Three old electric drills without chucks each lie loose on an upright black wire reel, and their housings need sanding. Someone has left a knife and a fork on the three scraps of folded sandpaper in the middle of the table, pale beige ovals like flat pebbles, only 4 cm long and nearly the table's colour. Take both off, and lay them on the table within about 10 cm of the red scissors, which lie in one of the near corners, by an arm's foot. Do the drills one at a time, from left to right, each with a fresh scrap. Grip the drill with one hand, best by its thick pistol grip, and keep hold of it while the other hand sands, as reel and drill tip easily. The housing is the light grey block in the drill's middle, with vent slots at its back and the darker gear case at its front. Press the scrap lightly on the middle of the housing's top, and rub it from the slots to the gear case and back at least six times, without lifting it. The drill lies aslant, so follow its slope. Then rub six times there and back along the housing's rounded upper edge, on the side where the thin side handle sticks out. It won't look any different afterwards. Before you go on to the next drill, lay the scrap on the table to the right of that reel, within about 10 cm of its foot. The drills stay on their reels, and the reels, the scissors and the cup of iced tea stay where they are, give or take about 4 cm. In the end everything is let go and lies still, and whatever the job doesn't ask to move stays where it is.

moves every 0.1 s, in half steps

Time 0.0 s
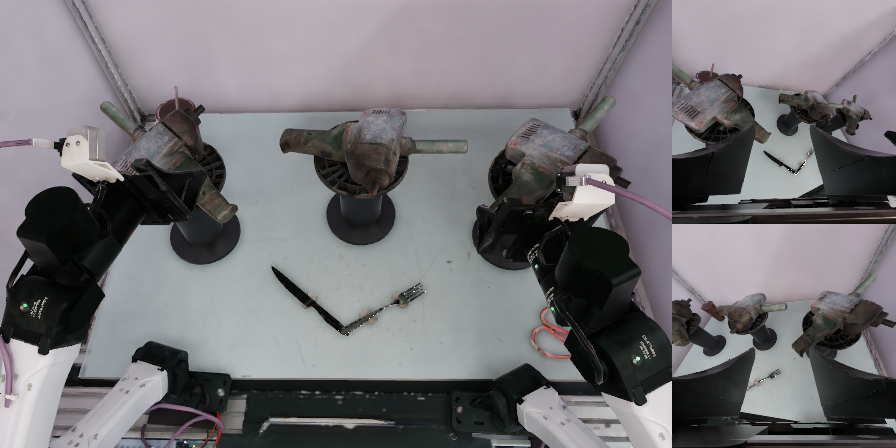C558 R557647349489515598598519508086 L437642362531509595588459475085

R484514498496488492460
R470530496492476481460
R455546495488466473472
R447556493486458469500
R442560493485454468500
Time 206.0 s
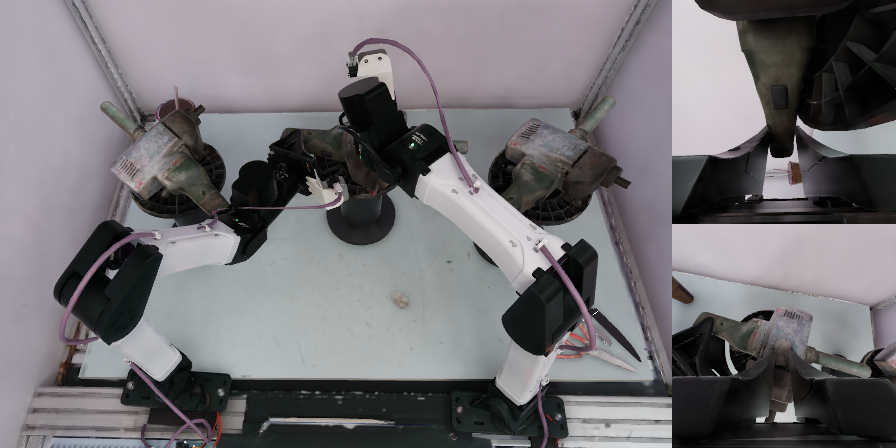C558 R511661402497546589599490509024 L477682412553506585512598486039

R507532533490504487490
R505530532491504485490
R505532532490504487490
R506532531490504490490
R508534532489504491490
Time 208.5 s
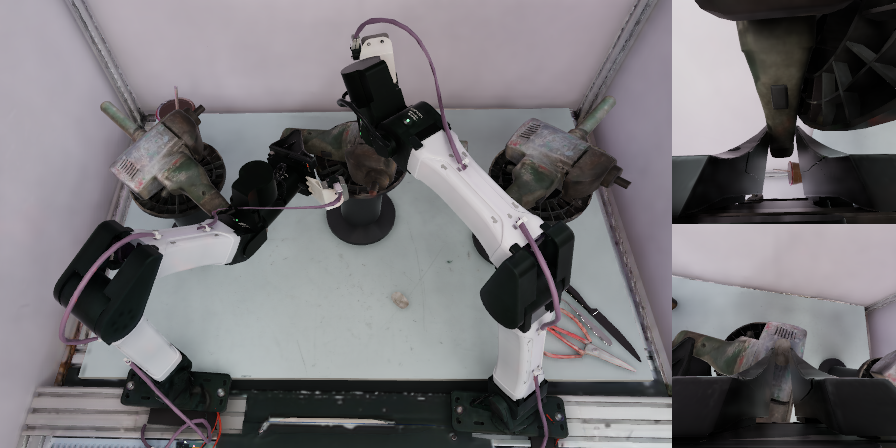C558 R514663412502549587599487506024 L477682412553506585512598486039

R492526465495496493490
R492526465496496492490
R492526465495496493490
R492526465494498495490
R492526465492498497490
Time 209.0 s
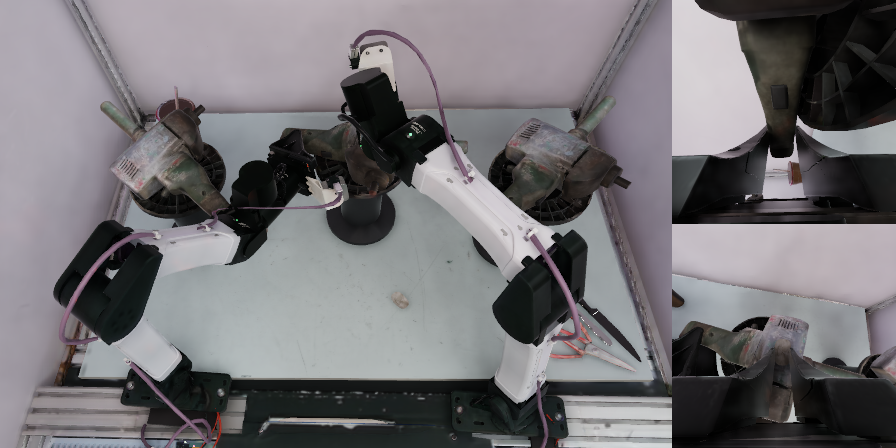C558 R513662407499546589599487507024 L477682412553506585512598486039

R492526465493498499490
R492526465492498501490
R490524464492498501490
R489524466490498503490
R487524464492498504490
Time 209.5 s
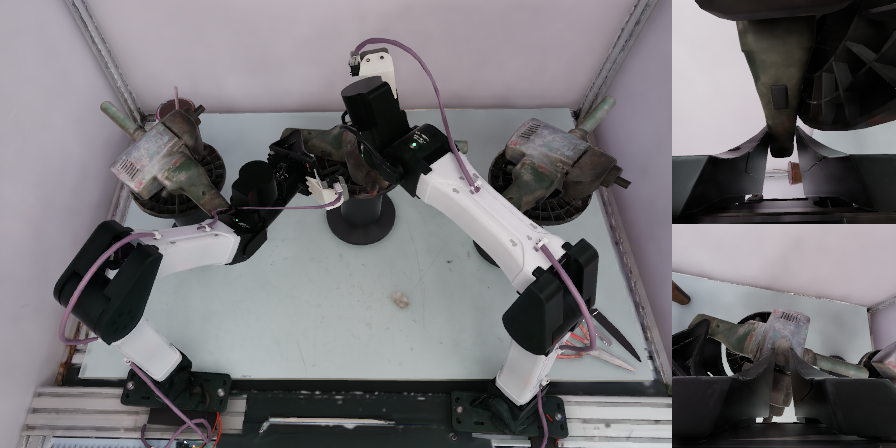C558 R512662403498546589599488509024 L477682412553506585512598486039

R487524464492496504490
R486522463492496504490
R484522465492496504490
R485522468492496504490
R488524483492498501490
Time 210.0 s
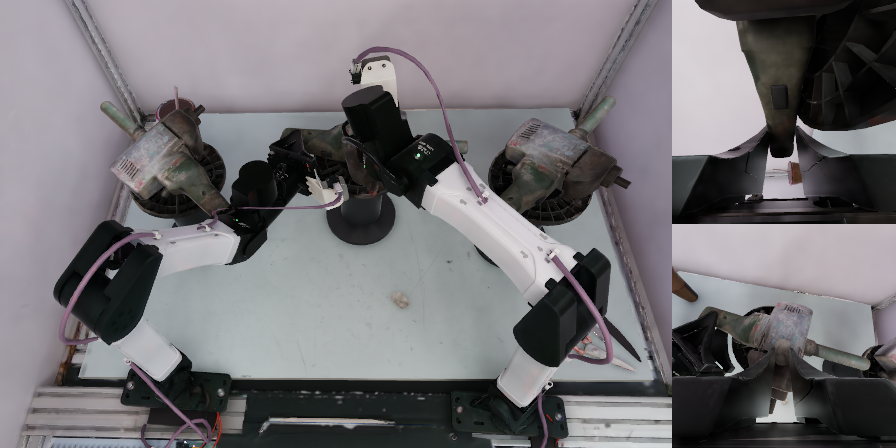C558 R511661397495545589599491510024 L477682412553506585512598486039

R493526499491500498490
R496526512492502497490
R498528519492502494490
R497528526491502493490
R496530530492502491490
R500530536490504490490
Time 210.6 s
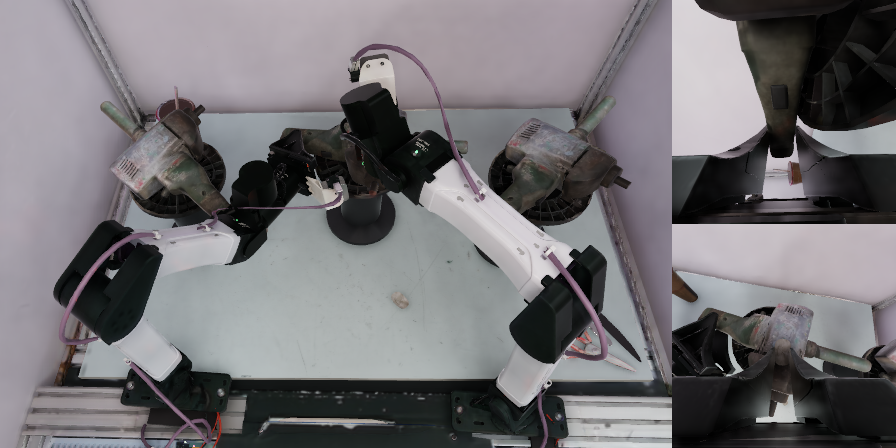C558 R511661399495546589599491510024 L477682412553506585512598486039

R501530534491504488490
R503532535491504488490
R504532534491504488490
R505530532493504487490
R505530532493504487490
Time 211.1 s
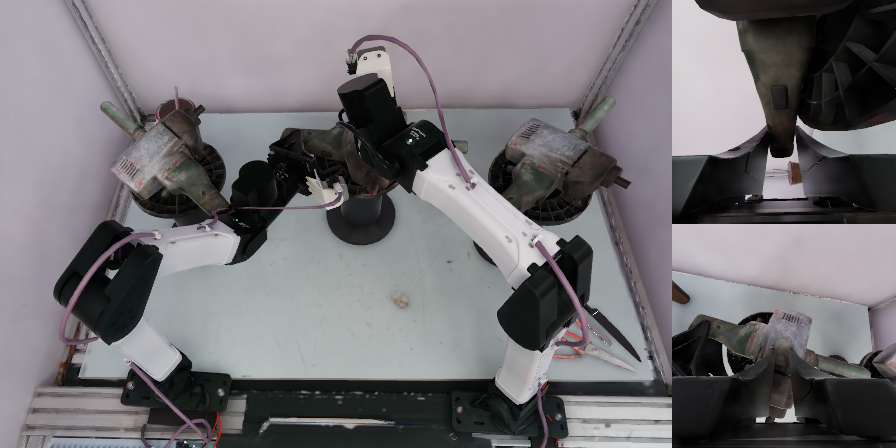C558 R511662404498547588599488509024 L477682412553506585512598486039

R505532532490504487490
R508532532487504490490
R510534533487506490490
R511534531488506493490
R508534529488504493490
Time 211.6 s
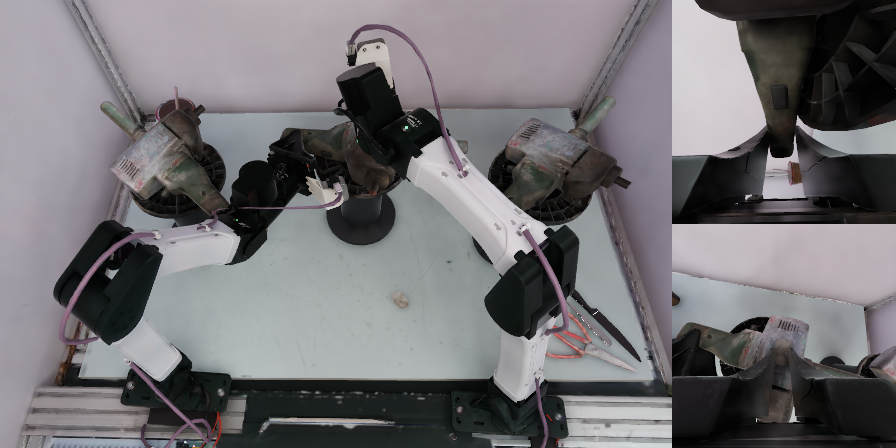C558 R513663409502549587599486506024 L477682412553506585512598486039

R506536531485504493490
R506536531485504493490
R504536531485504493490
R503536528485504496490
R505538527485504496490
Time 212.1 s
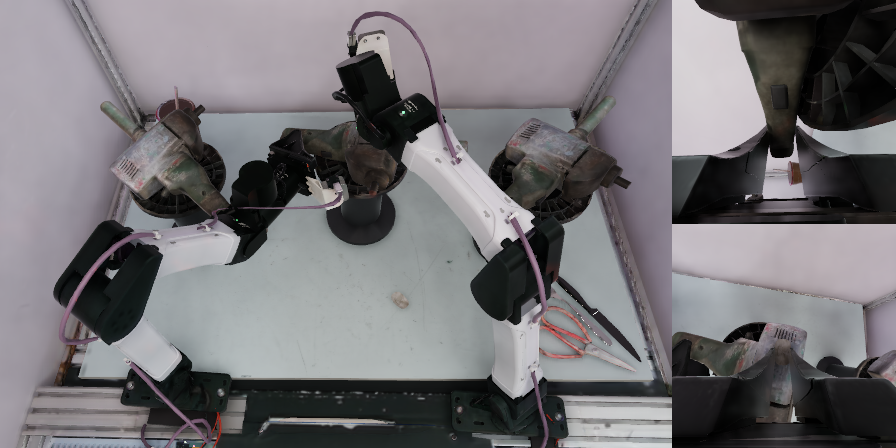C558 R514664413504552585599484505024 L477682412553506585512598486039

R506538528485504496490
R506538528485504496490
R505538522487504497490
R501534506490502497490
R497530490494500498490
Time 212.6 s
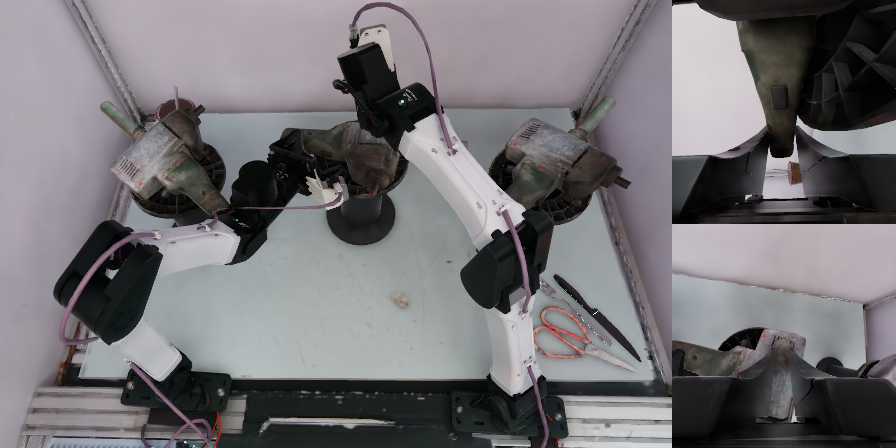C558 R515665417506554584599484504024 L477682412553506585512598486039

R495528483
R496526476497498498490
R496526469495498496490
R494524462497496495490
R493524461495496493490
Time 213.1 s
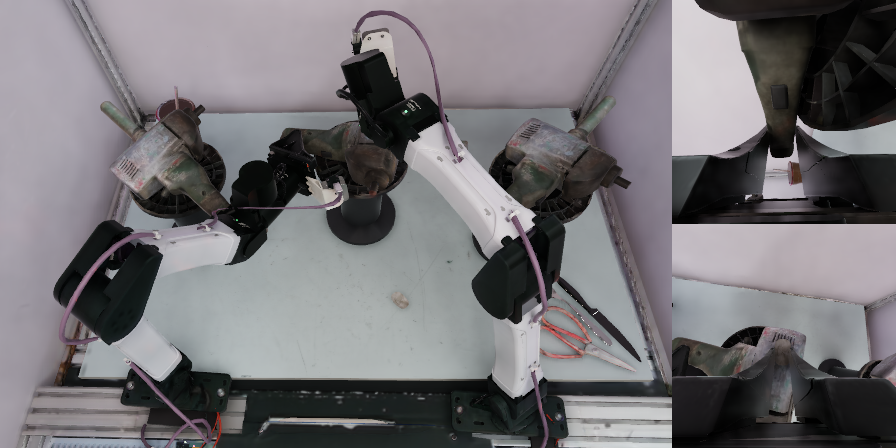C558 R515664415503551586599486504024 L477682412553506585512598486039

R491526463495496493490
R492526465495496493490
R492526465495496493490
R492526465496496492490
R492526465496496492490
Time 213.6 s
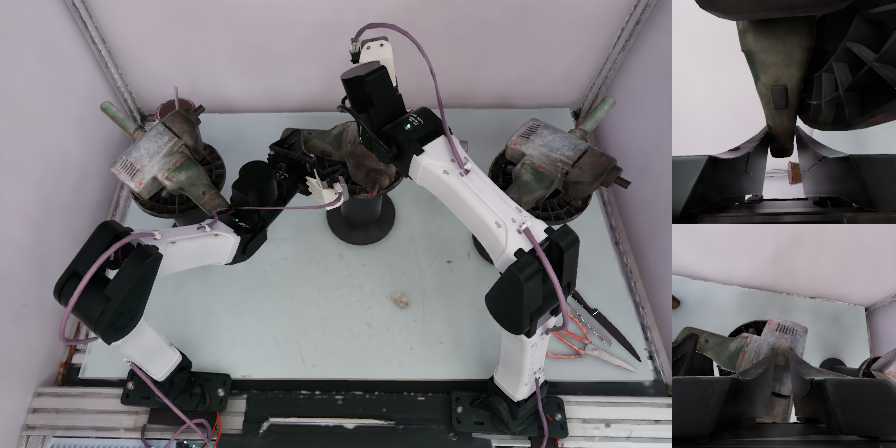C558 R514663410501548588599487506024 L477682412553506585512598486039

R492526465495496493490
R492526465494496495490
R492526465492496497490
R492526465491498498490
R490524464492498501490
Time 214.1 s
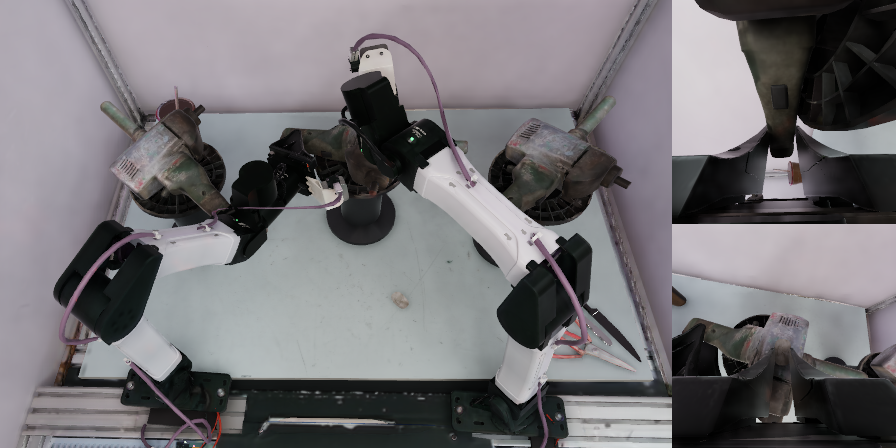C558 R513662405499546589599487508024 L477682412553506585512598486039

R489524466492498501490
R490524464492498504490
R489524463492496504490
R487524464492496504490
R484522465492496504490
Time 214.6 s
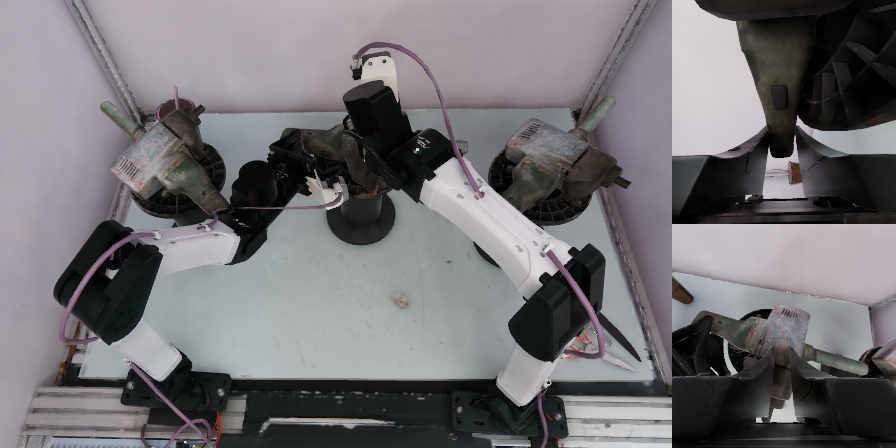C558 R512661400496545589599490509024 L477682412553506585512598486039

R483522466492496504490
R484522469492496504490
R488524483492498501490
R491526498491500498490
R496526512492502497490
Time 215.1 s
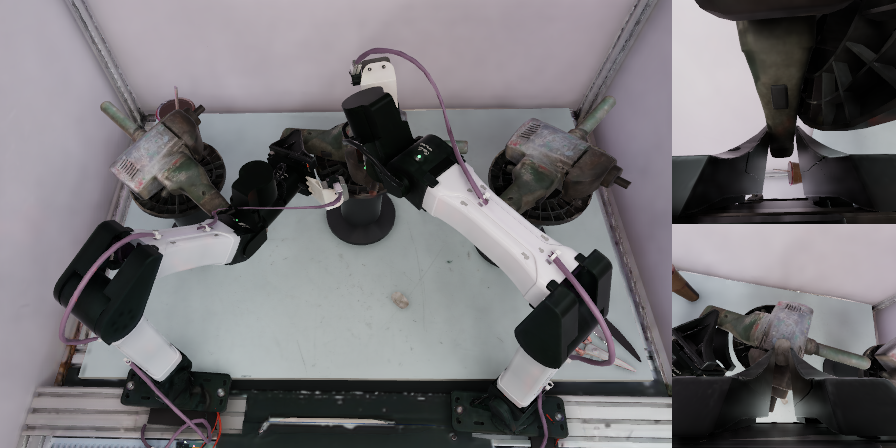C558 R511661397494545589599491511024 L477682412553506585512598486039

R498526519491502495490
R499528524491502493490
R496528530492502491490
R498530534492504491490
R501530534491504488490
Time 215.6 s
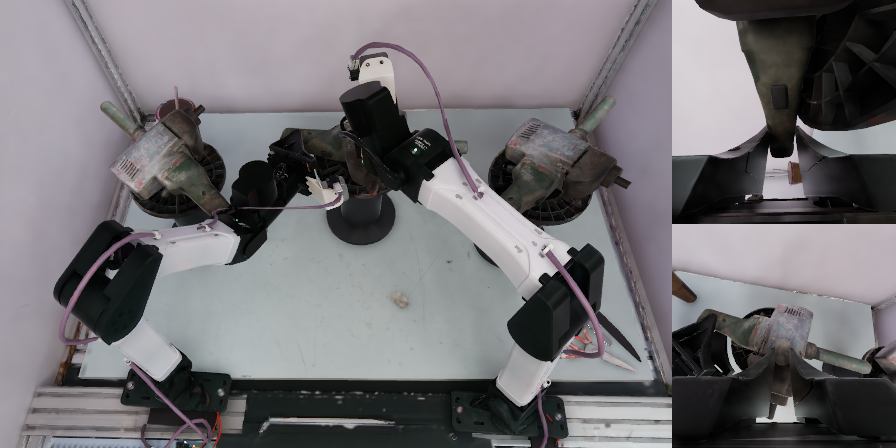C558 R511661400496546589599490510024 L477682412553506585512598486039

R503532535491504488490
R504532534491504488490
R507530533493504487490
R505530532493504487490
R505530532490504487490
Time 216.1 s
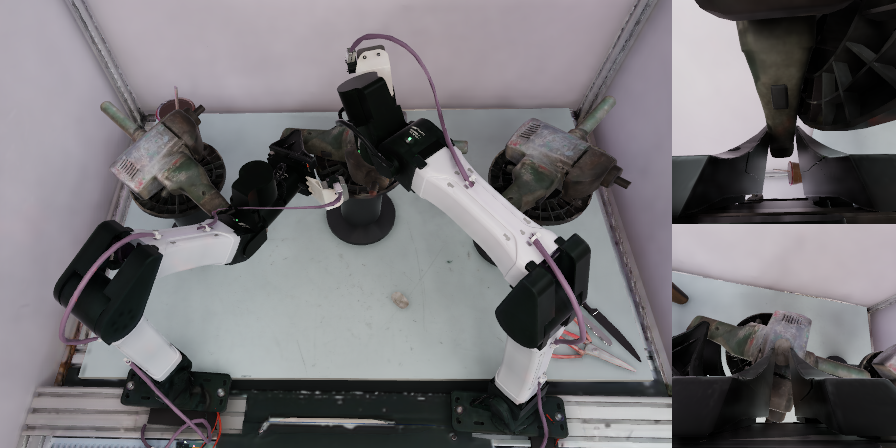C558 R512662405498547588599487509024 L477682412553506585512598486039

R508532532487504490490
R510532533487506490490
R511534531488506493490
R508534529488504493490
R505536529487504494490
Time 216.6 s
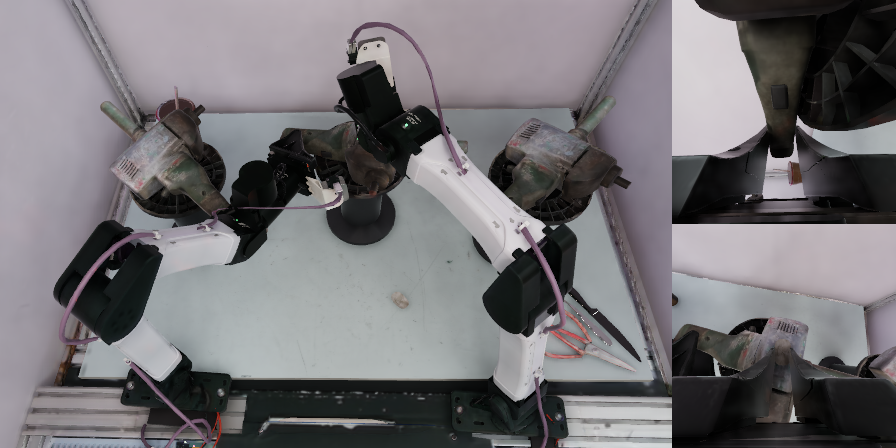C558 R513663410502549587599485506024 L477682412553506585512598486039

R505536529485504493490
R504538531485504493490
R505538529485504496490
R506538528485504496490
R506538528485504496490
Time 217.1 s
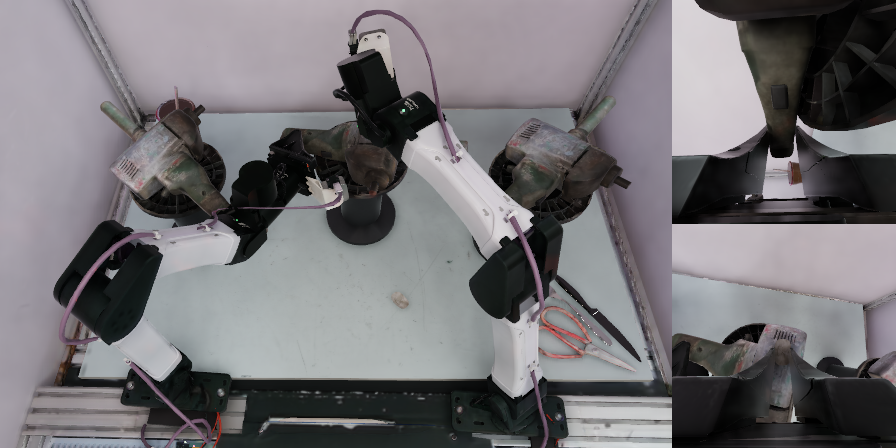C558 R514664414504552585599484505024 L477682412553506585512598486039

R506538528485504496490
R504538521485504496490
R501534506490502497490
R496530492492500497490
R495528483497498498490
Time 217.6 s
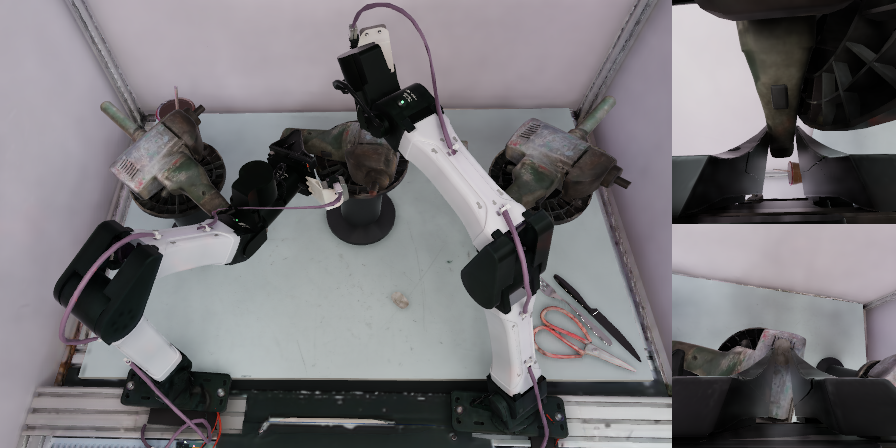C558 R515665417505554584599484504024 L477682412553506585512598486039

R494526475
R496524469495498496490
R494526465494496495490
R493526464495496493490
R493524464495496493490
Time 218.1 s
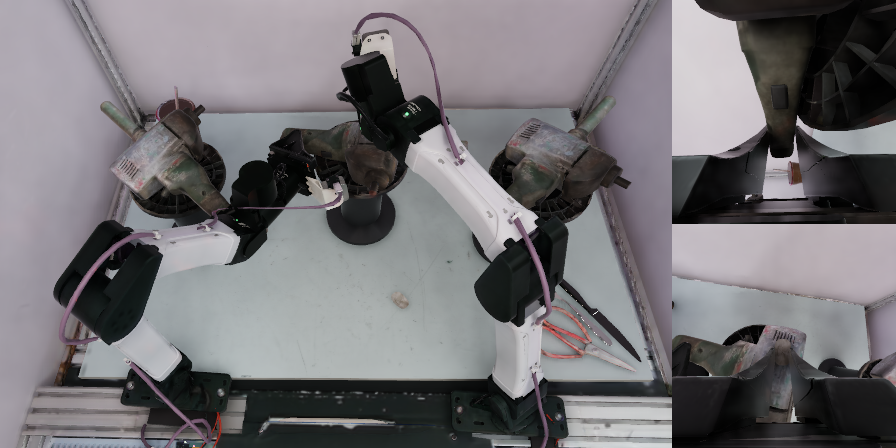C558 R515664414503551586599486505024 L477682412553506585512598486039

R491526463495496493490
R492526465496496492490
R492526465498496493490
R492526465496496492490
R492526465495496493490
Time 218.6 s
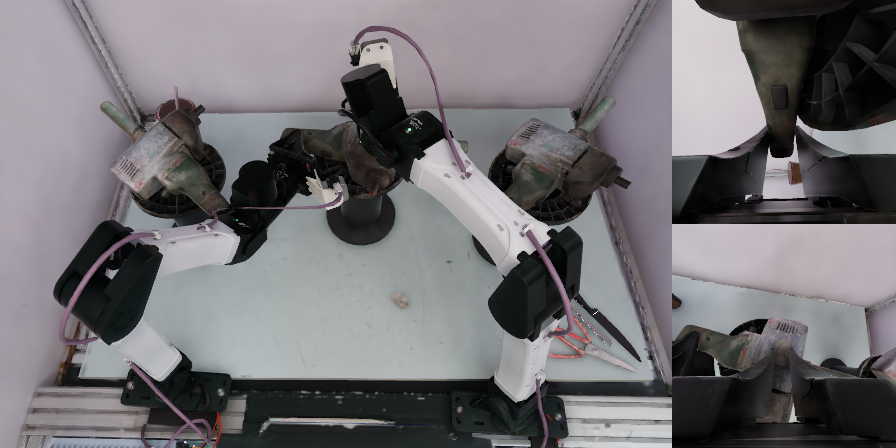C558 R514663409501547588599487506024 L477682412553506585512598486039

R492526465494496495490
R492526465492498497490
R490524464491498498490
R489524466490498500490
R490524464492498501490
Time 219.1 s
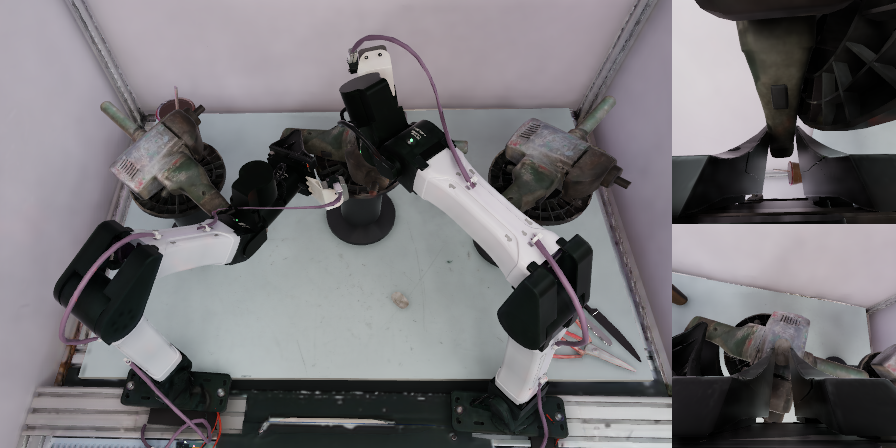C558 R512662404498546589599488508024 L477682412553506585512598486039

R491524463492498504490
R491522463492498504490
R489522463492496504490
R486522466492496504490
R486522466493496505490
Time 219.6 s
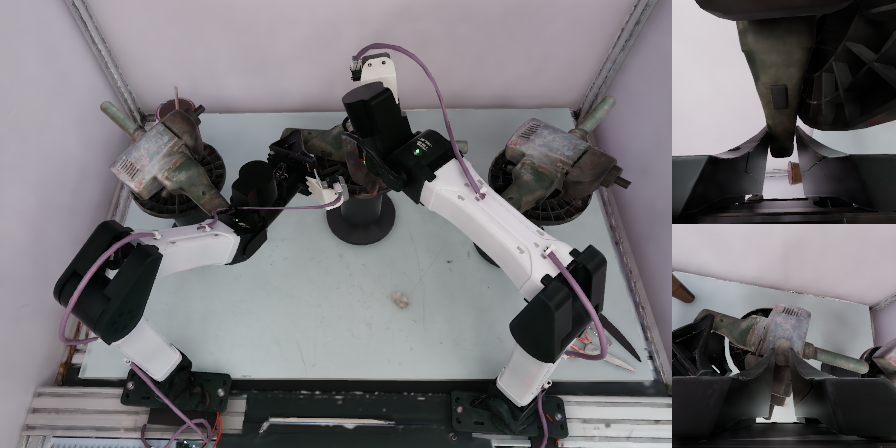C558 R512661399496545589599490510024 L477682412553506585512598486039

R485522468493496505490
R487524484493498502490
R489526501491500498490
R492526514491502495490
R494528521491502495490
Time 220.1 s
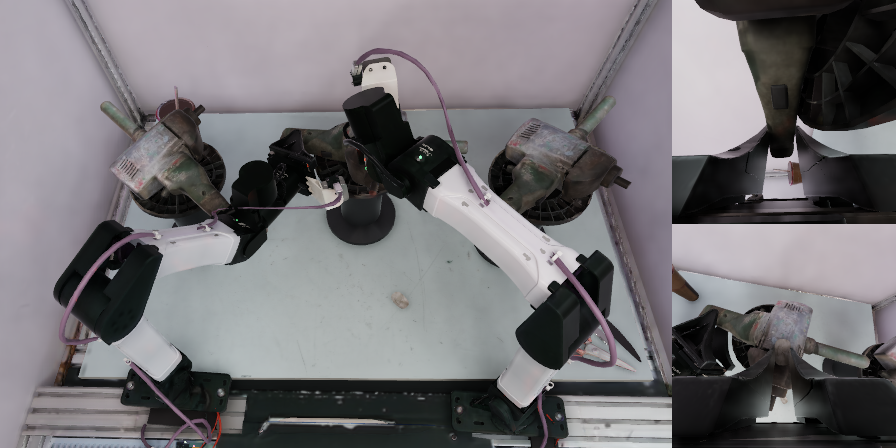C558 R511661397495546589599491511024 L477682412553506585512598486039

R496528528491502493490
R496528530492502491490
R498530534492504491490
R501530534491504488490
R503530535491504488490
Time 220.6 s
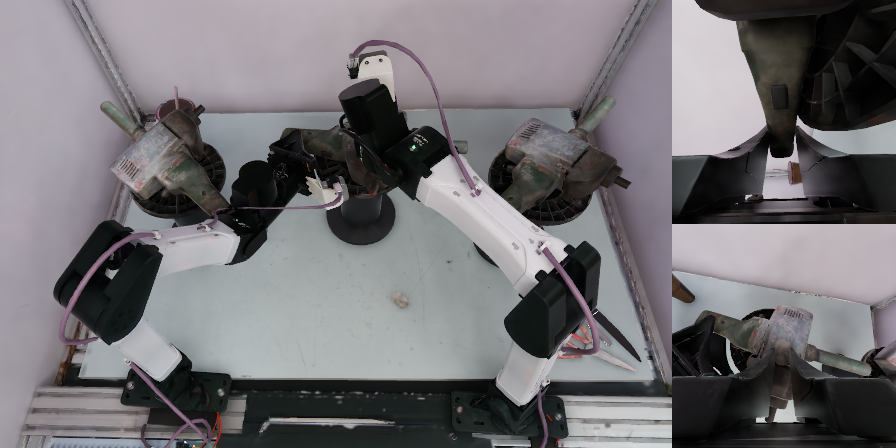C558 R511661401496546589599490509024 L477682412553506585512598486039

R504530534491504488490
R507530533491504488490
R506530531493504487490
R506530531491504488490
R505532532490504490490
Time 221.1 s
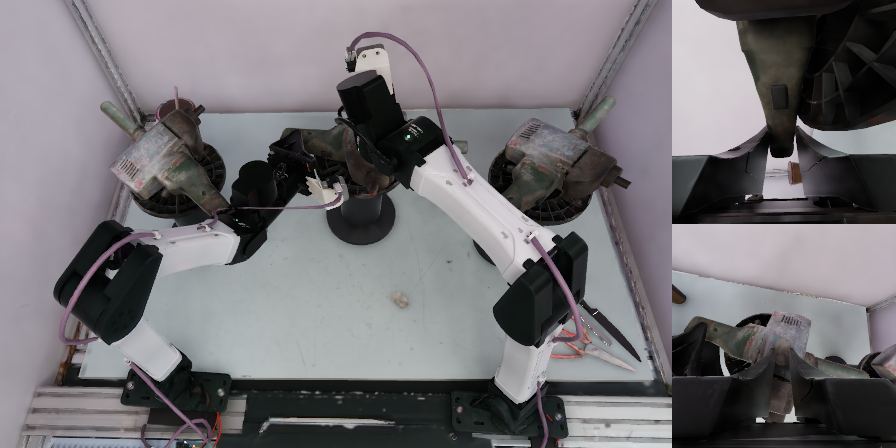C558 R512662406499548588599487508024 L477682412553506585512598486039

R508532535487504490490
R508534535486506492490
R508534532485504493490
R506534528487504494490
R505534527487504494490
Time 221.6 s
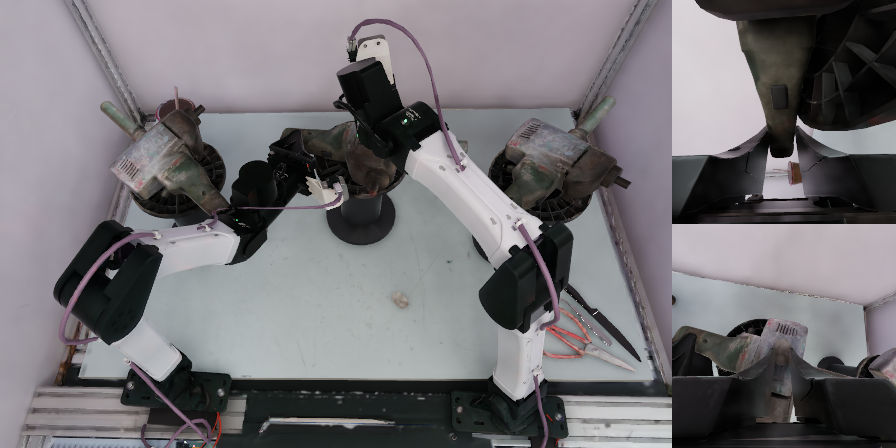C558 R514663411503550586599485506024 L477682412553506585512598486039

R505536529487504494490
R504538531485504496490
R505538529485504496490
R506538528485504496490
R506538528485504496490
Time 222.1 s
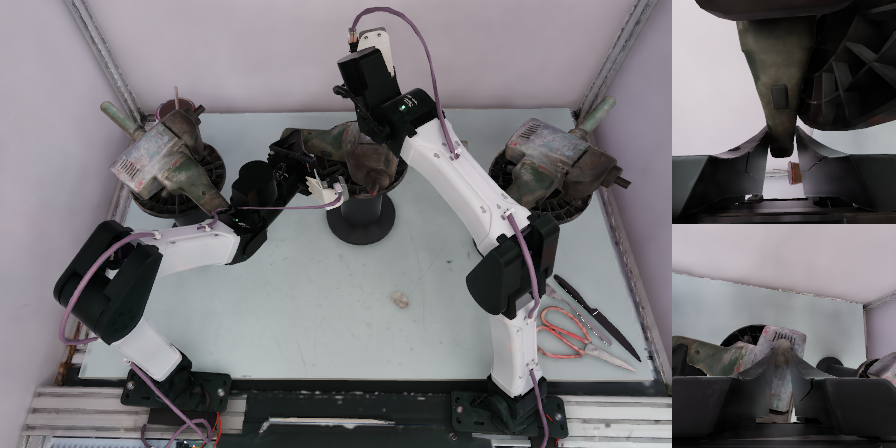C558 R515665415505553585599484505024 L477682412553506585512598486039

R504536521487504497490
R500528513490502497490
R496518505490502497490
R493510502491500498490
R490502503494500498490
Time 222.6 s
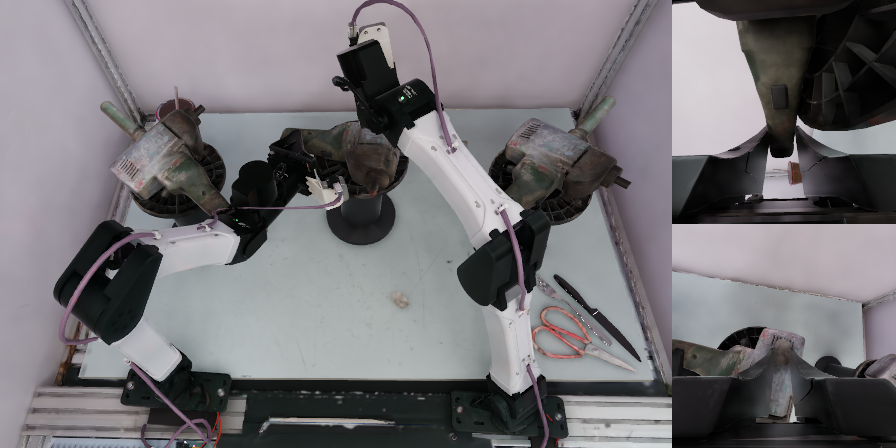C558 R515664417506556583598483504024 L477682412553506585512598486039

R489498501
R489494501
R491500505
R491512505
R491520505
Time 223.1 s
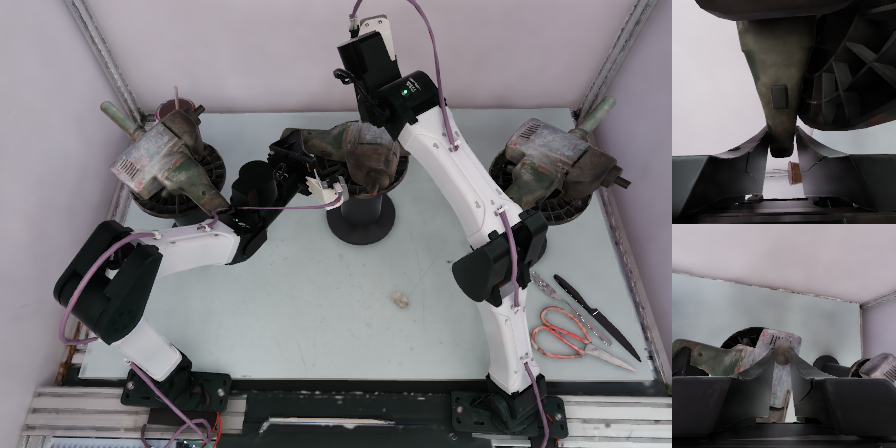C558 R515661417506556583598483505024 L477682412553506585512598486039

R489520507
R489518507
R488514509
R489512507
R492506504
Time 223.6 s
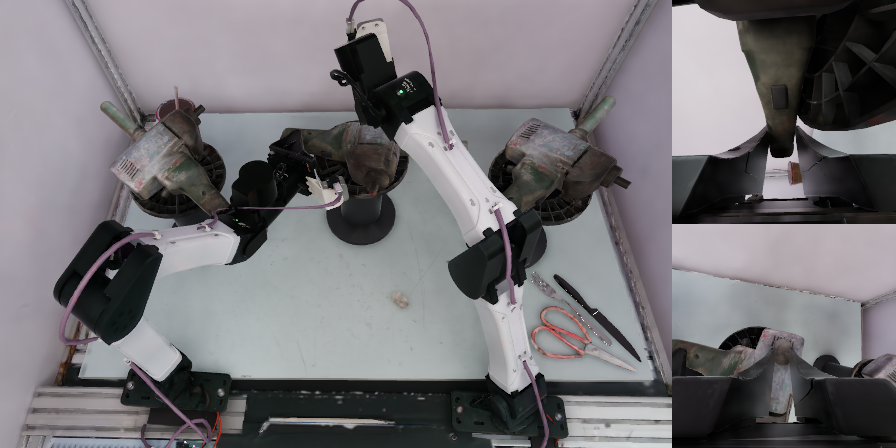C558 R515664417506558581598482505024 L477682412553506585512598486039

R494500501
R498494499
R502494501
hold
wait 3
R507490495505506509490
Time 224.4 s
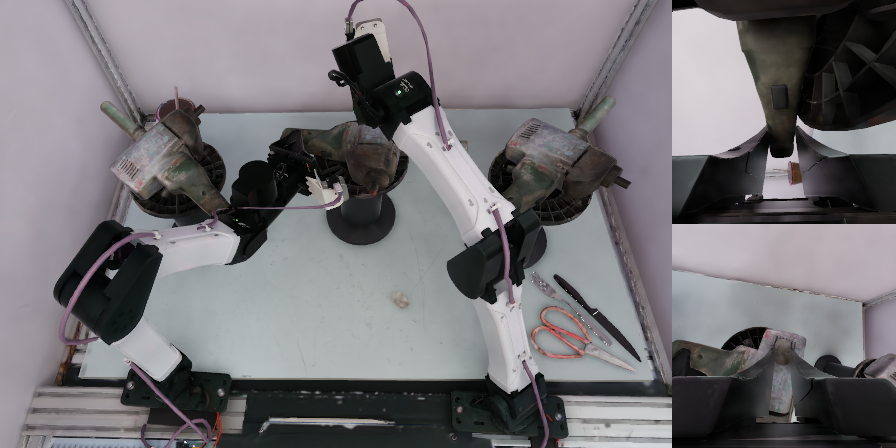C558 R514663417506557582598483504024 L477682412553506585512598486039

R510478490510512520490
R516474487512516530490
R519456482519520538490
R523452477523520541490
R522452479525522543490
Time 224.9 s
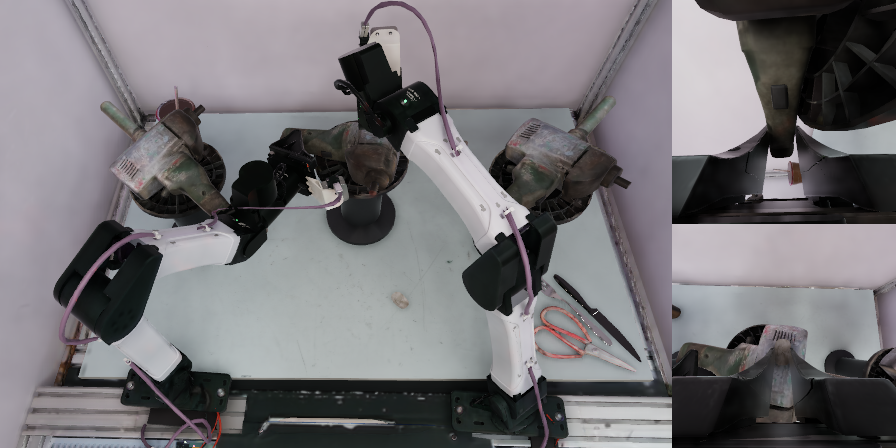C558 R515664414506555583600496495024 L477682412553506585512598486039

R522456485527522544490
R524458489525524545490
R524468489525524545490
R526468487525524545490
R524468486527524544490
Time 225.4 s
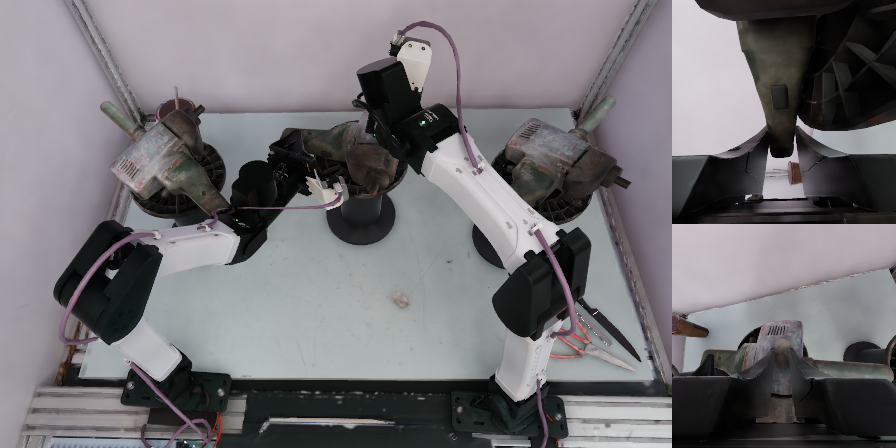C558 R519663410506548587597519483024 L477682412553506585512598486039

R524466486527522544490
R521470493524518534490
R519472495521516532490
R519476495520516529490
R520482490518516529490
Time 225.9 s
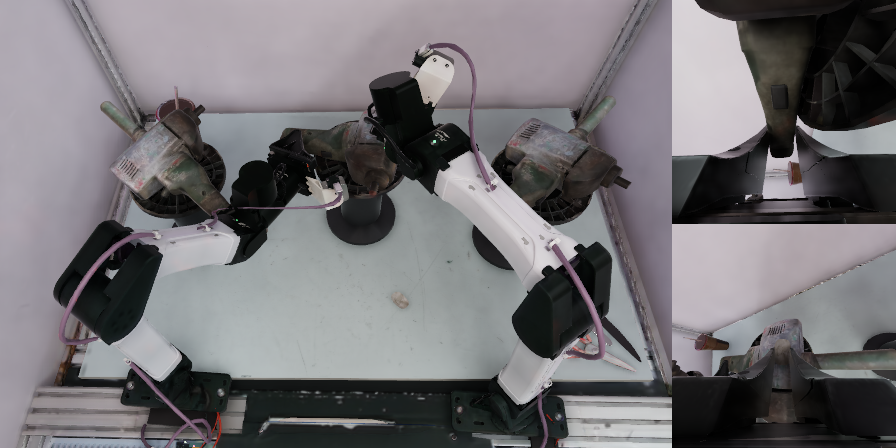C558 R521662407507542591590537476024 L477682412553506585512598486039

R520488490515512522490
R518486494513508516490
R515488497511504511490
R514488498508502506490
R514486498506502505490
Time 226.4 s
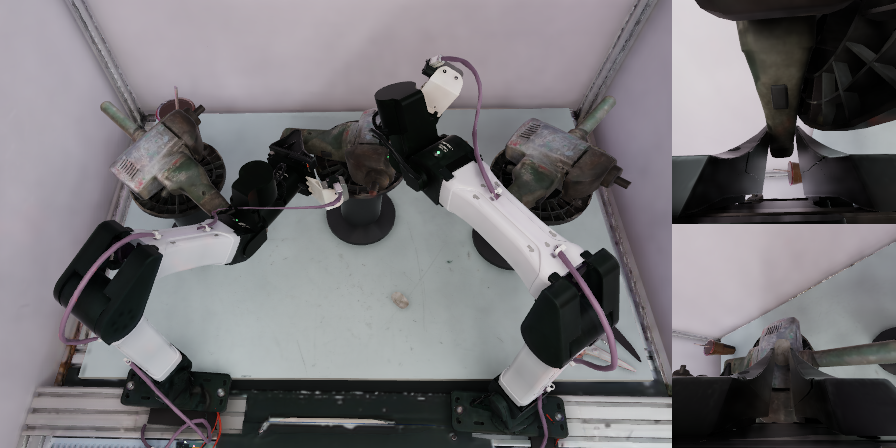C558 R522663407508539592586544474024 L477682412553506585512598486039

R512484497506502505490
R512486497506502505490
R511486496508502503490
R511486496506500502490
R507490498
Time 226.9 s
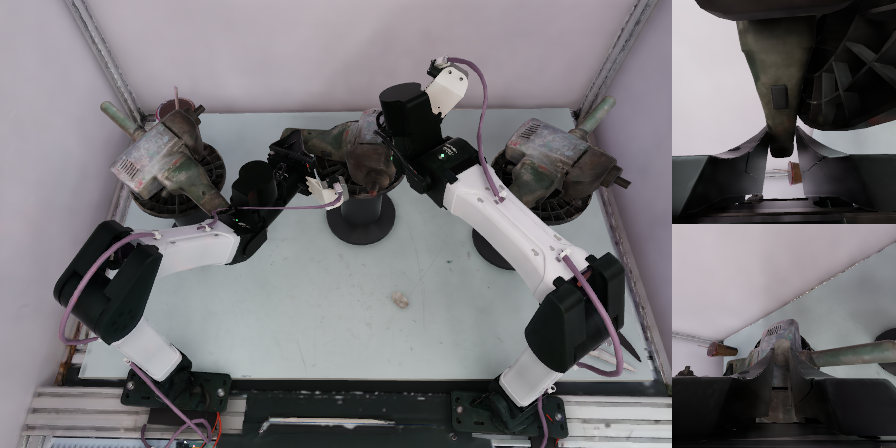C558 R523661406508537593585546474024 L477682412553506585512598486039

R503494500
R499504502
R497510500
R497508500
R497508500
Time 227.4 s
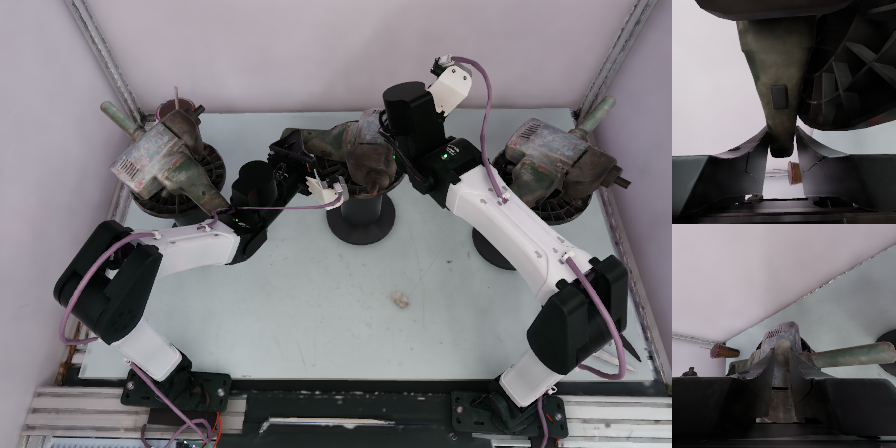C558 R524661406508535593584547475024 L477682412553506585512598486039

R497506500
R497506500
R497506500
R497506500
R497506500
R497506500
R497506500
R497506500
R497504500
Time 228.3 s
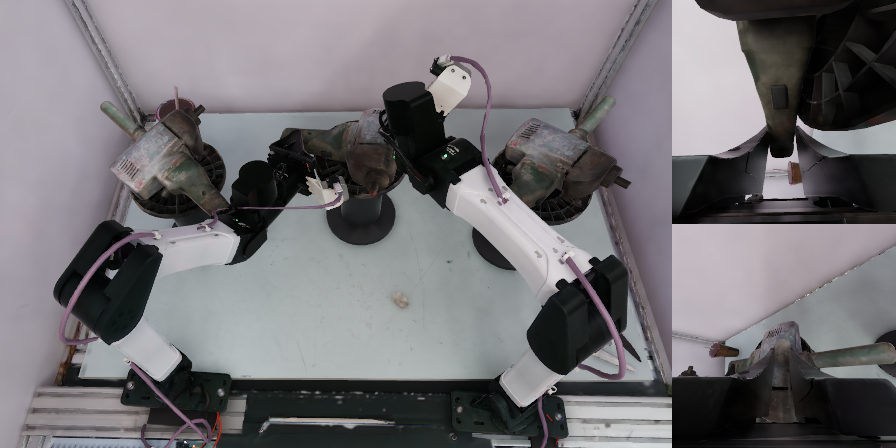C558 R524661406508536593585547475024 L477682412553506585512598486039

R499504502
R500504500
R500504500
R500504500
R496510499
R491518495
R487524494
R487524494
R481514495
R479514494
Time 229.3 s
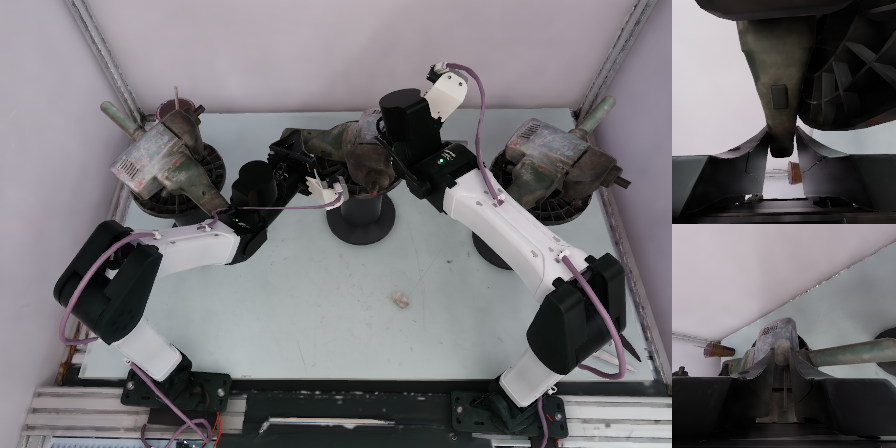C558 R524664406509537593585545474024 L477682412553506585512598486039

R478516493
R480518500499500502490
R482520506
R484520513
R484522520495498503490
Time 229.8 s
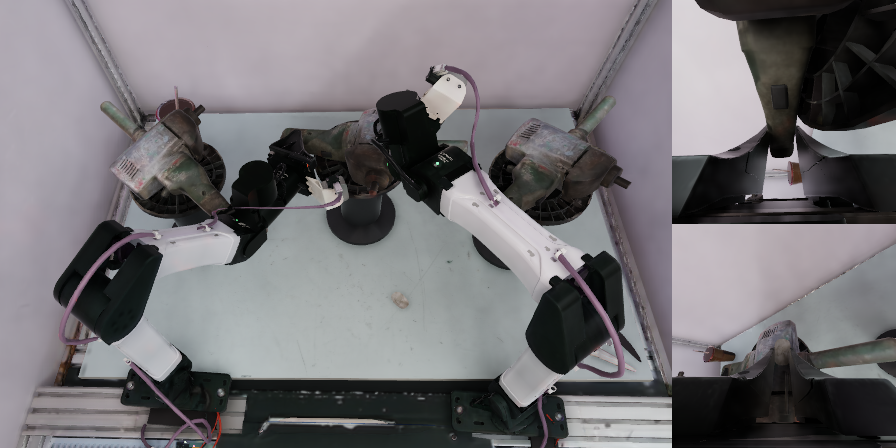C558 R524664407512534593585545473024 L477682412553506585512598486039

R486522524493498502490
R487522526492498504490
R487522526490496503490
R487522523490496503490
R488524521490496503490
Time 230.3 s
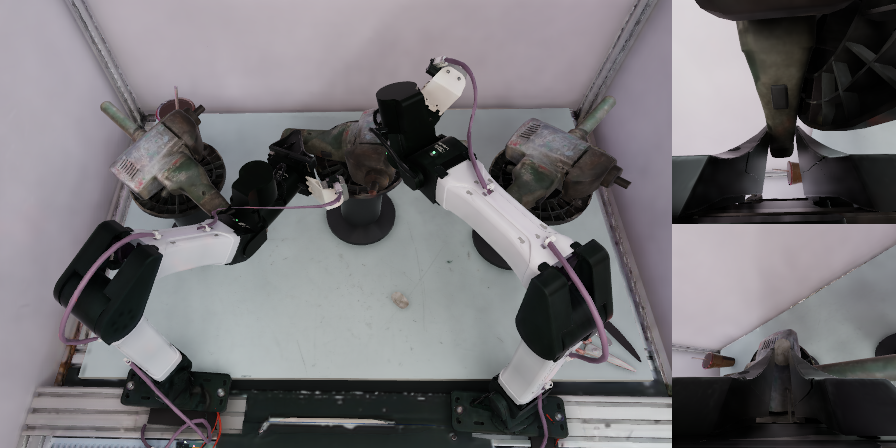C558 R525665412514534593584546471024 L477682412553506585512598485039

R490524520490496503490
R491524521489496501490
R491526521490498500490
R489524504490496500490
R487522487492494501490
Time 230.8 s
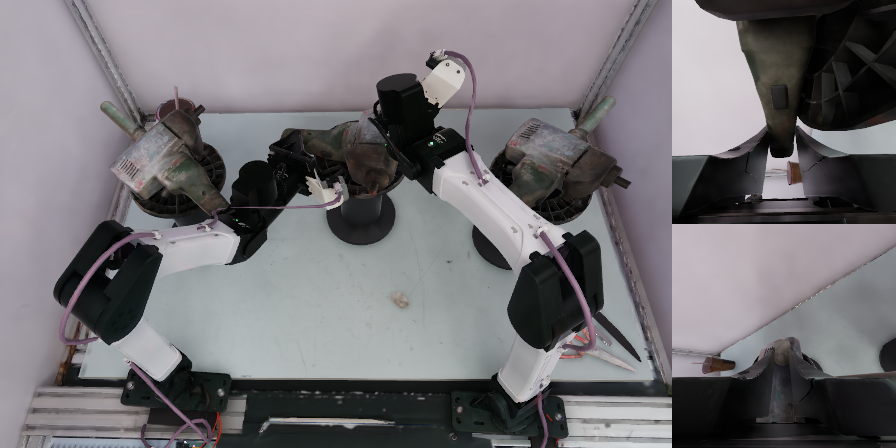C558 R525665416515534593583546470024 L477682412553506585512598485039

R483522476492494501490
R482520468493492499490
R480520461493492499490
R478520454491492498490
R476518453491490498490
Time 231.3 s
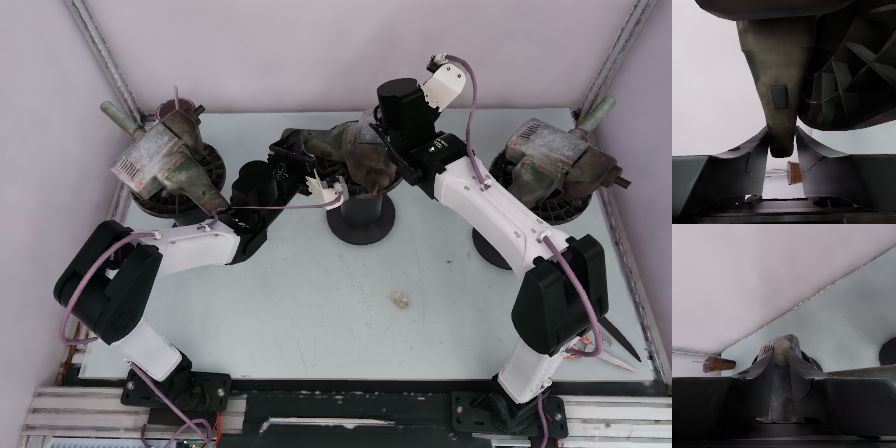C558 R525665414515533593583547470024 L477682412553506585512598485039

R474518452490490500490
R476518450490488500490
R473518451490488500490
R474520449492488501490
R474520452492488501490
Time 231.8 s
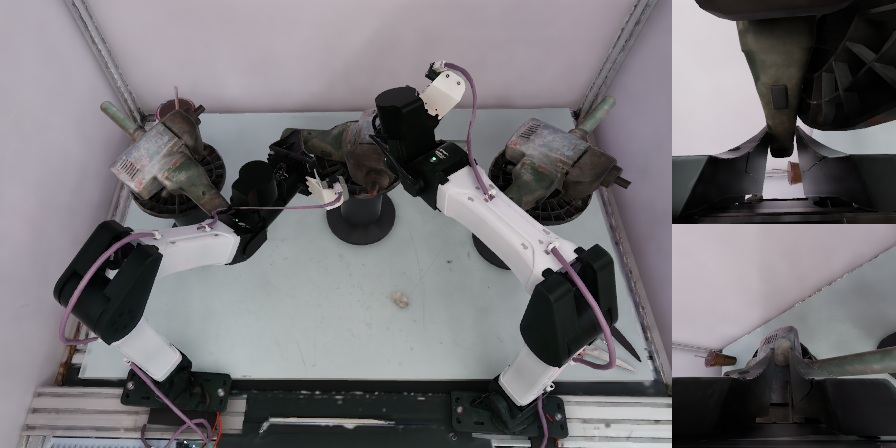C558 R524664410513532594584547472024 L477682412553506585512598486039

R476520453492488501490
R473518456490488500490
R473518456490488500490
R472516452493488499490
R473516451493488499490
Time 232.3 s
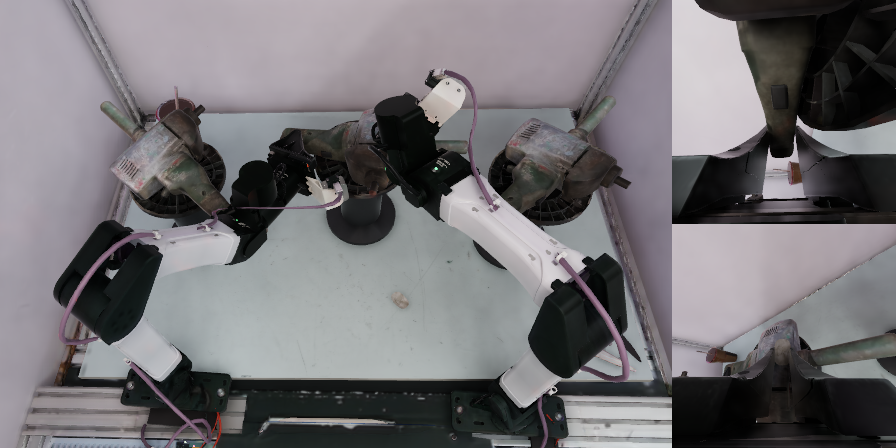C558 R523663405512531594584547474024 L477682412553506585512598486039

R471516449492486501490
R473516453492488501490
R475516455492488501490
R474516452492488501490
R474516452492488501490
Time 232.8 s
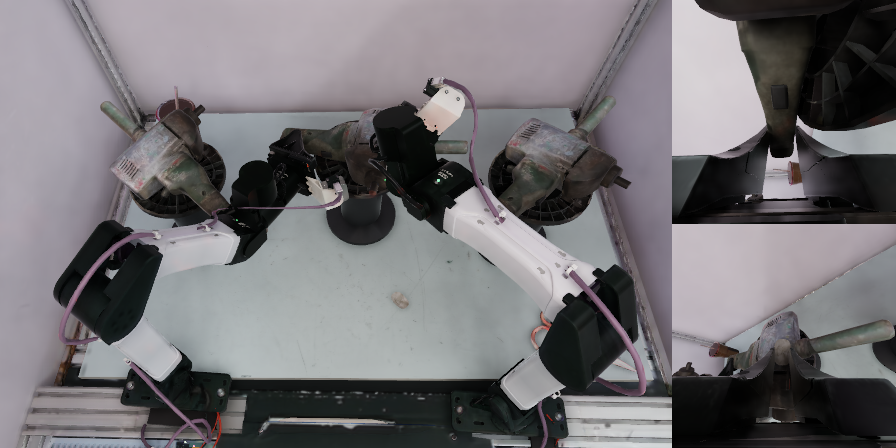C558 R521662400510530595585547476024 L477682412553506585512598486039

R474516452493486499490
R476518456493488499490
R482520471492490501490
R486522489490492500490
R490524500490494500490
